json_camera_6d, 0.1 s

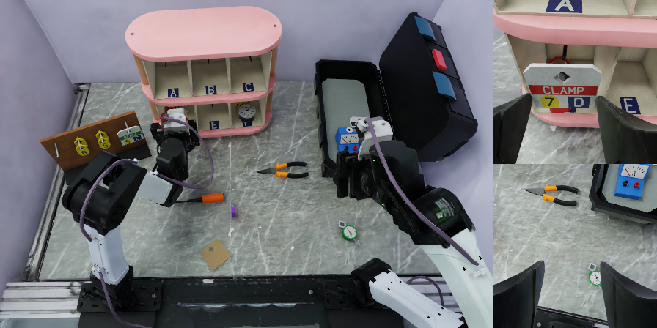R 224 21 786, -19 -38 91, 98 -18 13, 54. L -200 -117 1032, -13 -85 51, 99 -10 9, 63. Camera 961, 2 -52 -85
{"right": {"position": [0.224, 0.021, 0.786], "rotation": [-0.112, -0.909, -0.400, 0.976, -0.177, 0.129], "gripper": 0.054}, "left": {"position": [-0.200, -0.117, 1.032], "rotation": [0.021, -0.521, -0.853, 0.991, -0.101, 0.086], "gripper": 0.063}}

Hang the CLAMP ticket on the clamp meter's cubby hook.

{"right": {"position": [0.224, 0.021, 0.786], "rotation": [-0.112, -0.910, -0.399, 0.975, -0.178, 0.131], "gripper": 0.054}, "left": {"position": [-0.200, -0.124, 1.039], "rotation": [0.027, -0.537, -0.843, 0.993, -0.080, 0.083], "gripper": 0.023}}
